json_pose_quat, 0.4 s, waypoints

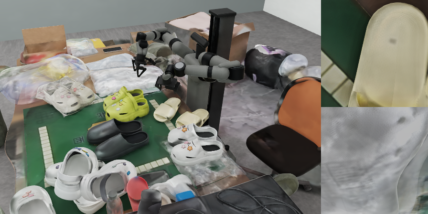R 359 -172 117, 29 0 -96, 1 100 0, 89. L 251 125 123, -20 -33 -92, -75 65 -7, 89. Camera 798 1497 1013, -28 -78 -56, -94 34 0
{"right": {"position": [0.359, -0.172, 0.117], "rotation": [0.146, 0.007, 0.989, 0.001], "gripper": 0.089}, "left": {"position": [0.251, 0.125, 0.123], "rotation": [0.163, 0.402, -0.894, 0.110], "gripper": 0.089}}

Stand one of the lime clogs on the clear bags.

{"left": {"position": [0.221, 0.119, 0.107], "rotation": [0.169, 0.387, -0.904, 0.073]}}
